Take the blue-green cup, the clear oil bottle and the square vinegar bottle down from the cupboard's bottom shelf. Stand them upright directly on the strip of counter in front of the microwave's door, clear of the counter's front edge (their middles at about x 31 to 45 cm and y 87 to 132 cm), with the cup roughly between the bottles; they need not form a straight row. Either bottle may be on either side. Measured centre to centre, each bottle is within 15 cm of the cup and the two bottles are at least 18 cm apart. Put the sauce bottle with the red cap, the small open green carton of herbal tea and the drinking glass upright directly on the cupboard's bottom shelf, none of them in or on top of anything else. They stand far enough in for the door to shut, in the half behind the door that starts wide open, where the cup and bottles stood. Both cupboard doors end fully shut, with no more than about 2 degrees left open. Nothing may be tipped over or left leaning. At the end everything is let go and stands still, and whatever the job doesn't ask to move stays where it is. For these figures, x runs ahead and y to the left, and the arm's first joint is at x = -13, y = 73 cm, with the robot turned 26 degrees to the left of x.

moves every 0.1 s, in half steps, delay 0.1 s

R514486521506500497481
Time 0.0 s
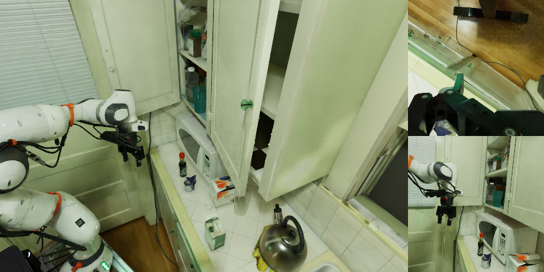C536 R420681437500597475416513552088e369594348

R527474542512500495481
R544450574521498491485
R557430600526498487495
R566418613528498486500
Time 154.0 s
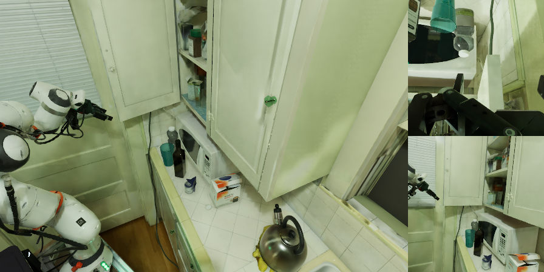C536 R380652502558566548437498578088e361595354

R510500503497506496500
R507502504
R504500502
hold
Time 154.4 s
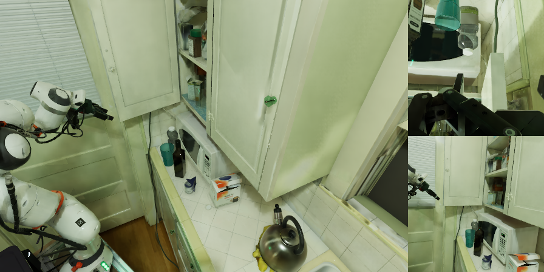C536 R381652503560566546439500579088e361595355

hold
hold
hold
R516498516
R532496533
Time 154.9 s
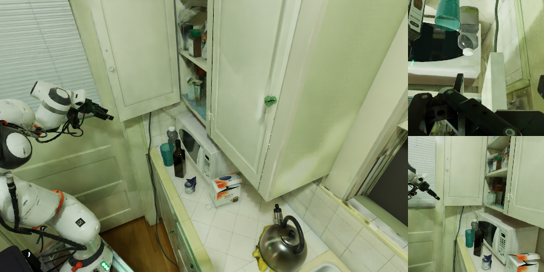C536 R382652503560565546439500579088e362595356

R551496548
R560500558
R559508541
R556512523500494504500
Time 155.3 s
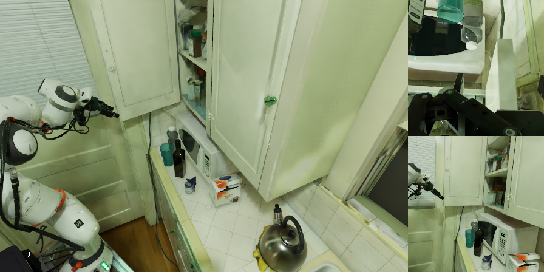C536 R391651508562565544441501581088e364594360

R542510507501494503500
R533506493502492501500
R526506482503492499500
R524506472501492498500
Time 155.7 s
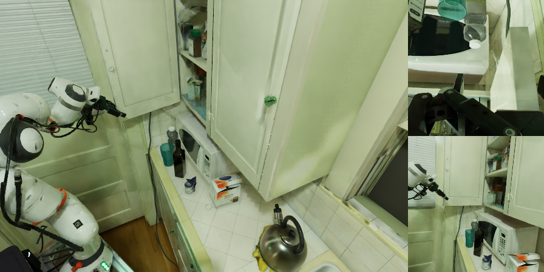C536 R397652509561566544442500581088e366593362

R534504455501494498500
R541504441501496498500
R553504428502500501500
R555504423
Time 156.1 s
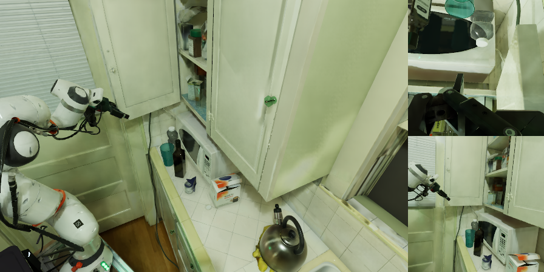C536 R403652504563565542443502582088e364594358

R560504419503500504500
R563504418503500504500
R542506436
R544506440503498504500
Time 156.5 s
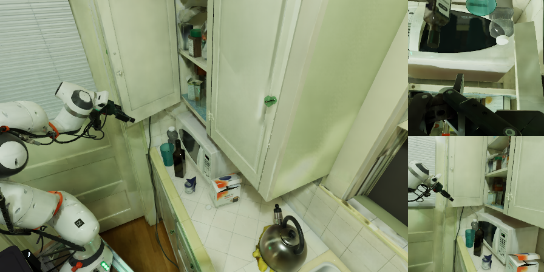C536 R414652495565565540447502585088e362595352

R549506440503498504500
R541506450503496506500
R549506447503498506500
R555506446503498506500
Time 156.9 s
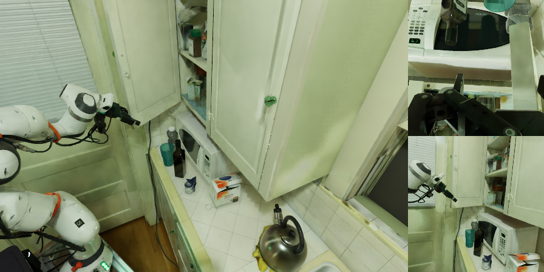C536 R421652489567564538449502586088e361596348

R543506455503496506500
R552508455504498505500
R559510455
R548510462503496504500
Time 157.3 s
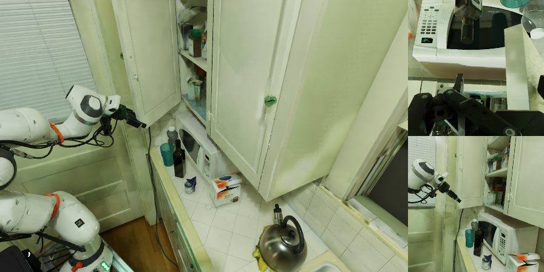C536 R430652483567565536452502588088e361597345

R562508465504498502500
R573506471502500501500
R562504479
R571502482503498499500
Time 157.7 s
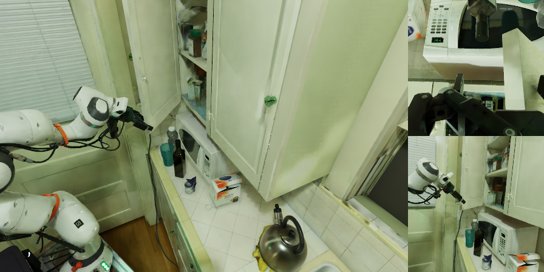C536 R442652478568566533455501589088e361597345

R576500487504498500500
R562502491
R570504493502498501500
R577504492
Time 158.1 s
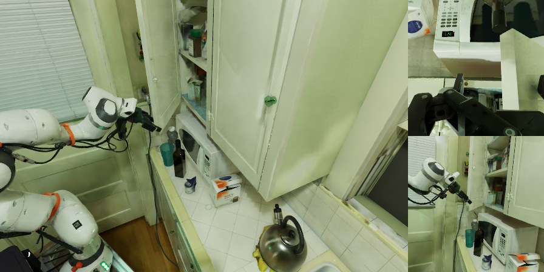C536 R452652475569565531458501591088e362596347

R563502498502496501500
R572500501504498502500
R579500505504498502500
R566500509
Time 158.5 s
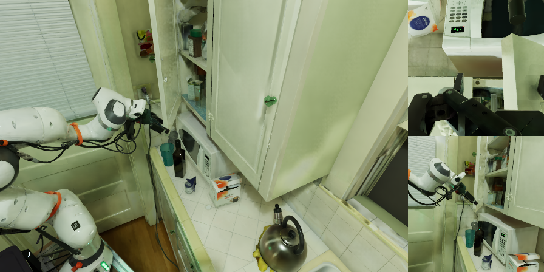C536 R461652473570566529461501592088e364595350

R576500512502498501500
R581500514502498501500
R567500516
R575500521503498499500
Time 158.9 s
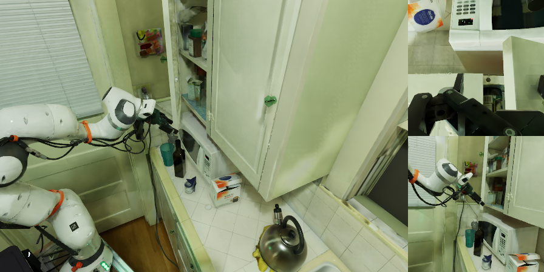C536 R472652473570566527463501593088e368593355

R583500523503498499500
R569500524
R568500526504498500500
R567500527504500500500
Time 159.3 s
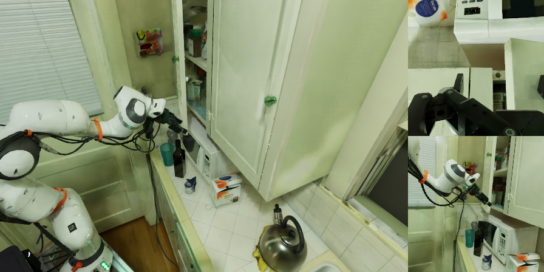C536 R484652474571566524466502594088e374592361

R564498528
R564500528504500500500
R563500530
R559500530506500501500
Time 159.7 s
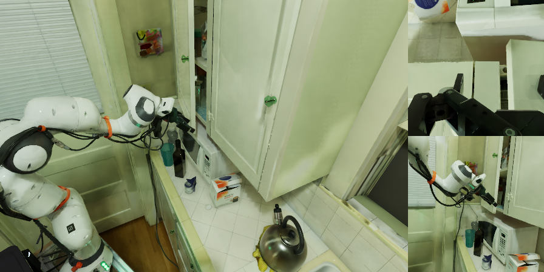C536 R493652476572566522468502595088e380591366

R545500527506498501500
R537500525
R531500523504498500500
R527498522
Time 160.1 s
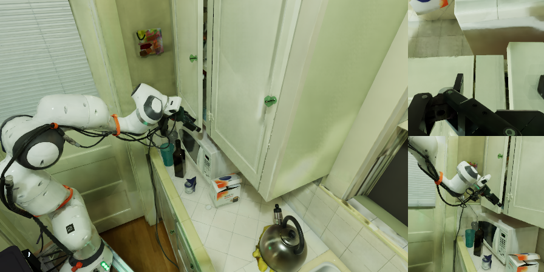C536 R499652478572566522469502595088e385591370

R526498519
R519498515
R518500512504498500500
R519502511
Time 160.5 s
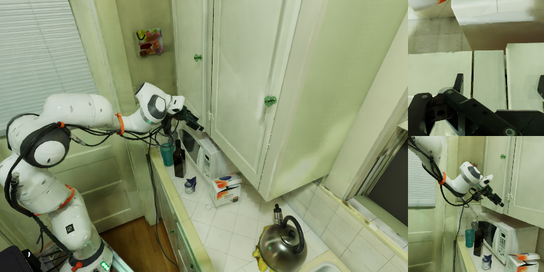C536 R502652480572566522470501595088e388591372

R520502509503500499500
R519502508
R513502509
R508502507
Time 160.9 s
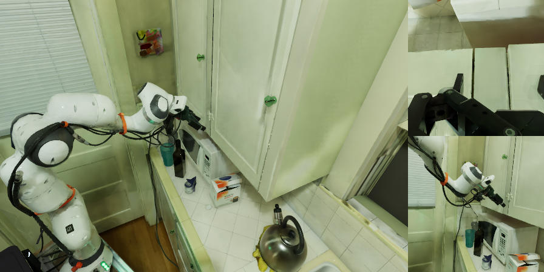C536 R504653480572566522470501595088e389591373

R503500506
R503500504
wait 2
R475500491
R447500480
R417504480
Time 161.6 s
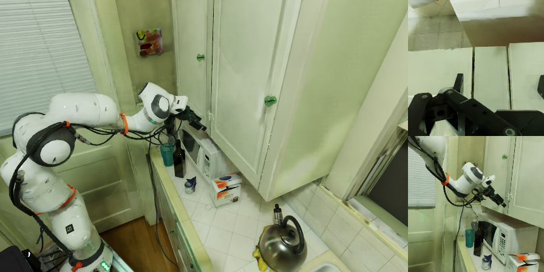C536 R504653480572566522471501596088e389591372

R393510478504498497500
R392512477
R391522486
R396532494500500496500
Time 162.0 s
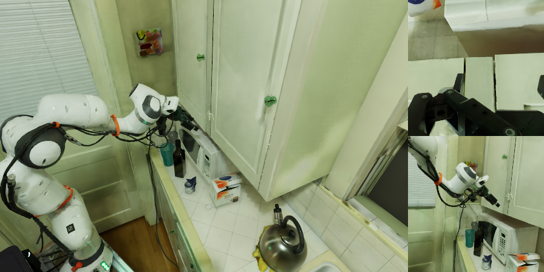C536 R494653481572565524469499595088e384591370

R397540501500502496500
R420536497
R423536499500504496500
R423536504498504495500
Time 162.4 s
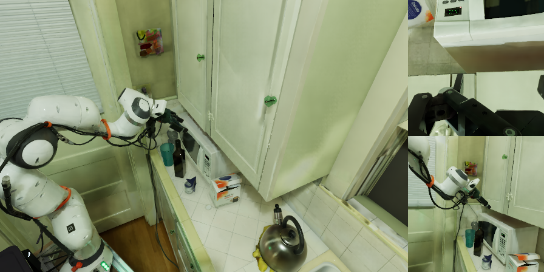C536 R480658484573563525469499595088e379591368

R416542509498504495500
R430534503
R429536505498502495500
R428538506498502495500
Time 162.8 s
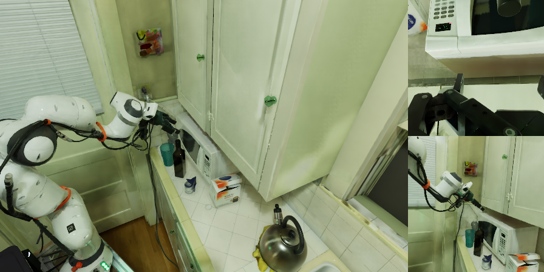C536 R471663488575562525470499595088e377591369

R420544513499504493500
R434538508
R434542512
R436548513499502497500
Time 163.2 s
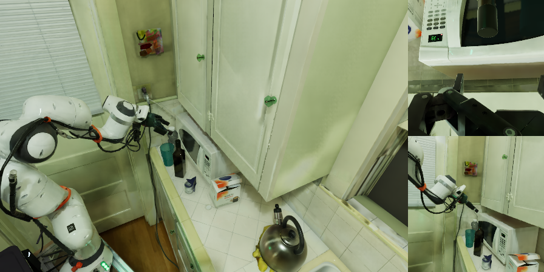C536 R461667492577559525470499595088e376592370

R429556518498502495500
R441548511
R440554513
R442558514499502497500
